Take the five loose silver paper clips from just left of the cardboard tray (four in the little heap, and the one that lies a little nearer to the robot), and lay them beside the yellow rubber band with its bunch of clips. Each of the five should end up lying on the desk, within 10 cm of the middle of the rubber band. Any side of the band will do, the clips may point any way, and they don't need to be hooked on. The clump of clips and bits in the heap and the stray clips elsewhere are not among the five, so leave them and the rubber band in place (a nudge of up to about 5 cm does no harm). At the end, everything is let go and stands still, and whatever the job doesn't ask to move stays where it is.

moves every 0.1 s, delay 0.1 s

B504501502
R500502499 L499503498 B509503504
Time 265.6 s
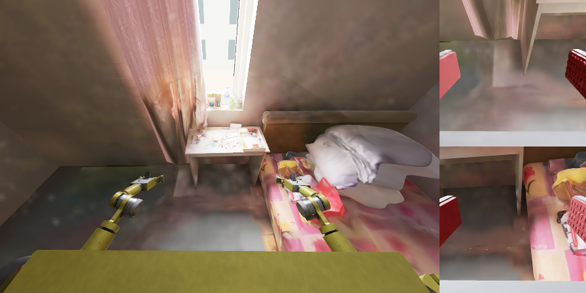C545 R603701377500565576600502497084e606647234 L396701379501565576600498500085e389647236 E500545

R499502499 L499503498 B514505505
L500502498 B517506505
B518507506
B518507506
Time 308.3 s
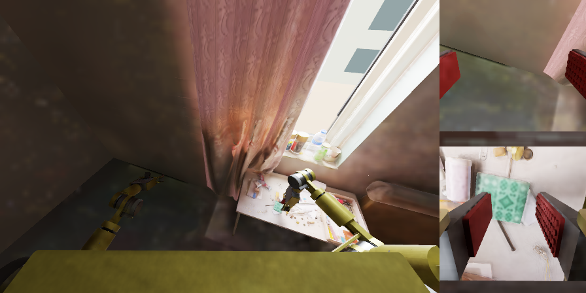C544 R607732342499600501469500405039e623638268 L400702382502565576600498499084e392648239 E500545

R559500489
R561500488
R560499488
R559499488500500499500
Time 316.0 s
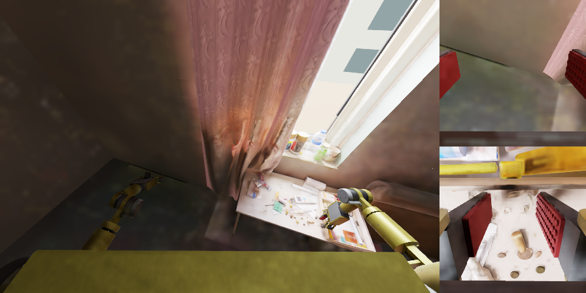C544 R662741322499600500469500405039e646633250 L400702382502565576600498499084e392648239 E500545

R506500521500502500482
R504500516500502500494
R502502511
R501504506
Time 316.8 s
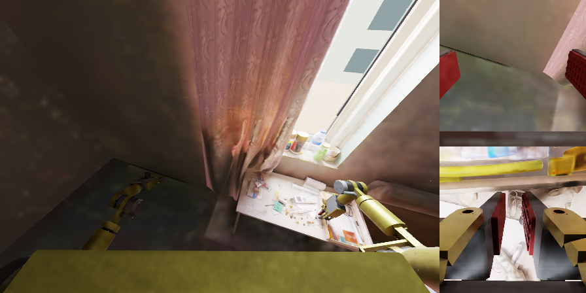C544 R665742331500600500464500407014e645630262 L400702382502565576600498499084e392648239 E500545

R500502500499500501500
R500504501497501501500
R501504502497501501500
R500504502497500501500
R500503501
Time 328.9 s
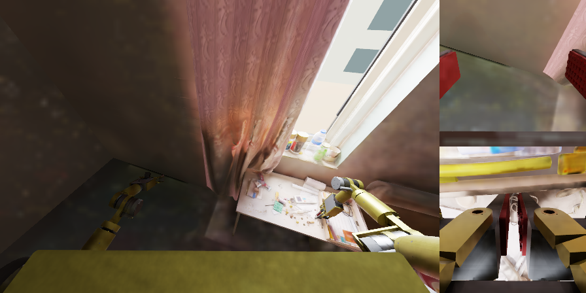C544 R665746332497600495464494407007e643627271 L400702382502565576600498499084e392648239 E500545

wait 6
R500498500
R500495500
R500489500
R500484500
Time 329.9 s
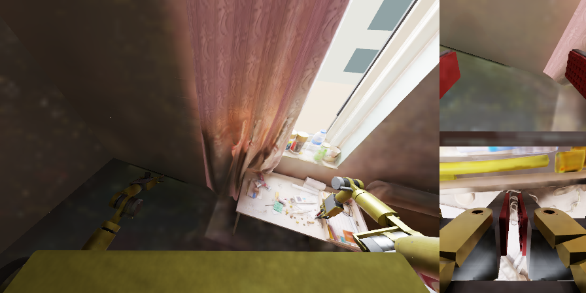C544 R664744332497600495464494407007e643627270 L400702382502565576600498499084e392648239 E500545

R501483500
R501483501
R501488501
R501493500
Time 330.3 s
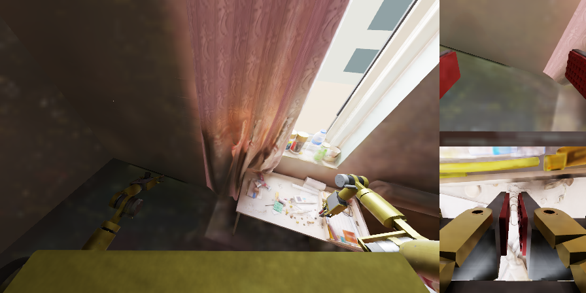C544 R664738332497600495464494407007e645627267 L400702382502565576600498499084e392648239 E500545

R500497500
hold
hold
hold
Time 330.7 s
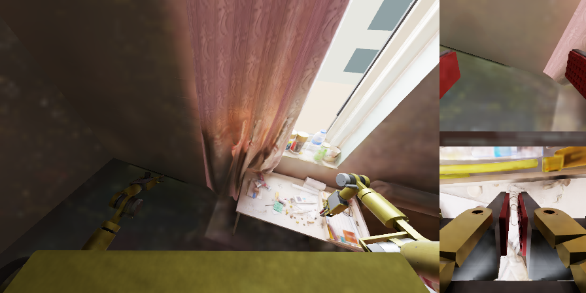C544 R664736332497600495464494407007e646627266 L400702382502565576600498499084e392648239 E500545

R496495501
R491491503
R479492506500496500500
R467493507500491500500
R455497508501486500500
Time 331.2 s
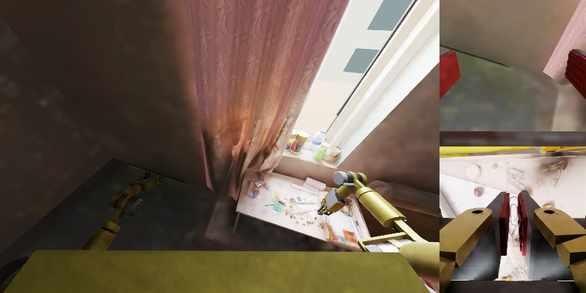C544 R658733334497600495468494406007e644629266 L400702382502565576600498499084e392648239 E500545

R447500510501483500500
R442501510501480500500
R442500510501477500500
R442501510501475500500
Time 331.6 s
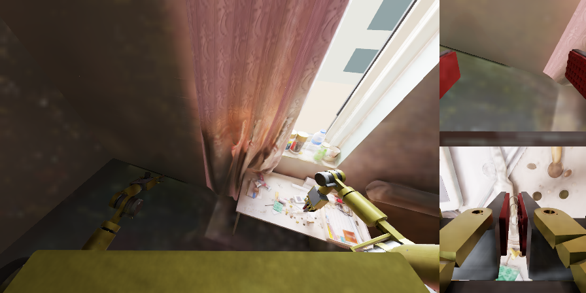C544 R638732338499600496490496401007e639632266 L400702382502565576600498499084e392648239 E500545

R441500511501474500500e475507510
R442500510501473500500e474506512
R441500511501473501500
R441500511501474501500
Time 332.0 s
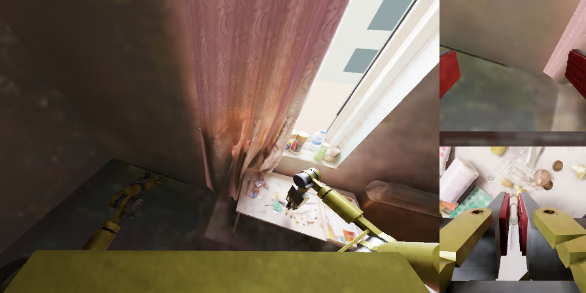C544 R614733341501600497530497405007e629635271 L400702382502565576600498499084e392648239 E500545

R442500511501474501500
R443499510501475501500
R445499510501478501500
R450500509501481501500
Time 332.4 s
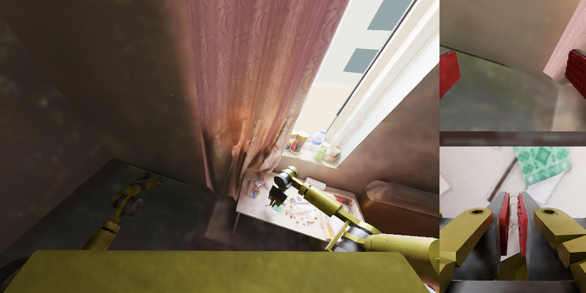C544 R585733347500600499568499426007e618633280 L400702382502565576600498499084e392648239 E500545

R455501508501482501500
R466510507500487500500
R475518505500492500500e472496509
R486520502500497500500e480498503
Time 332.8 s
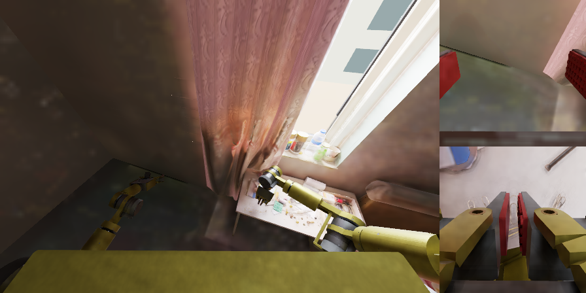C544 R568736350500600500583500444007e607631286 L400702382502565576600498499084e392648239 E500545

R496522499
R499516500
R500510500
R500504500500499500514
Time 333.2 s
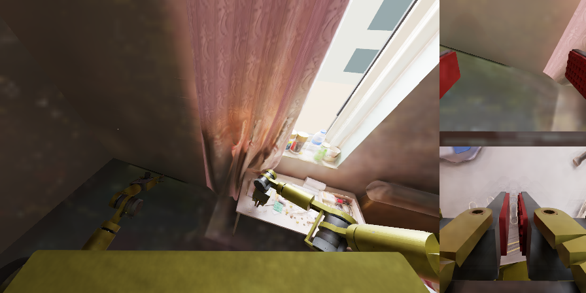C544 R566744351500600500583500445007e601630288 L400702382502565576600498499084e392648239 E500545

R500501499500499500513
R500500500500500500510
hold
hold
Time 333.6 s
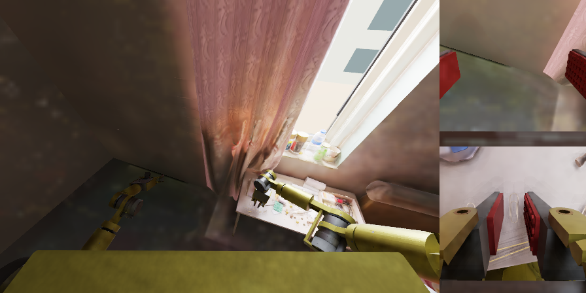C544 R566745350500600499584500445018e601630288 L400702382502565576600498499084e392648239 E500545

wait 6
R500493500
R500485500
R505477499
R510470498500502500500
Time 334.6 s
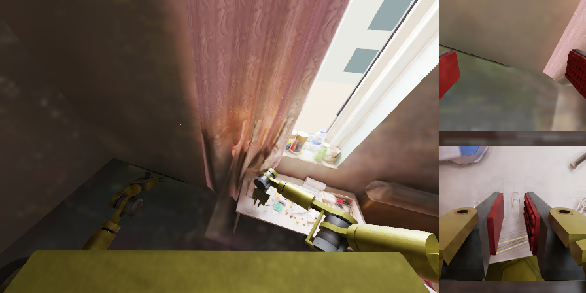C544 R566740351500600500584500446018e603630287 L400702382502565576600498499084e392648239 E500545

R524479496500509500500
R536489493501514500500
R549495490501518500500
R558500488500521500500
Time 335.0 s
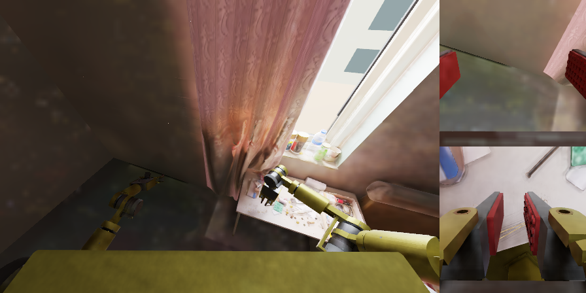C544 R578732349500600500574500433018e613633281 L400702382502565576600498499084e392648239 E500545

R563501487499524500510
R562500488500526500510
R562500488500528499513e519506473
R562501487500529499508e514505475
